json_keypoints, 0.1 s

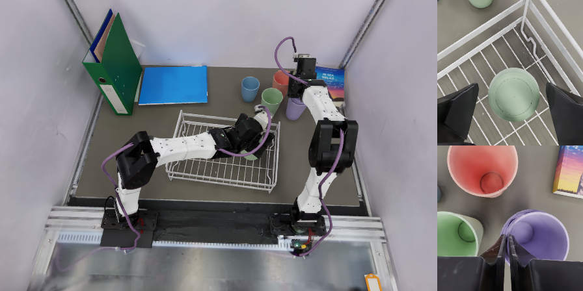R 504 -308 149, 71 -6 -70, -5 -100 4, 5. L 284 -144 139, 63 -51 -59, -63 -77 -1, 85. Camera -191 -28 970, 47 2 -88, 3 -100 0
{"right": {"points": [419.3, -300.4, 233.4, 504.9, -295.5, 148.6, 503.8, -320.4, 149.7]}, "left": {"points": [208.0, -82.8, 209.7, 250.2, -184.7, 139.0, 317.0, -103.3, 139.8]}}

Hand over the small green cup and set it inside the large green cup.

{"right": {"points": [417.8, -300.0, 230.0, 505.4, -296.1, 147.6, 504.7, -316.1, 148.2]}, "left": {"points": [208.1, -85.4, 198.7, 249.7, -187.7, 127.9, 317.1, -105.6, 128.5]}}
